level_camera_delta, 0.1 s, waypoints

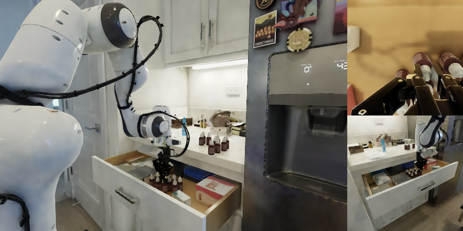R -46 401 817, 3 100 -1, -71 3 70, 19. Camera 278, 0 12 99, 100 0 0

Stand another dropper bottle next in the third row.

R497507505503498501481
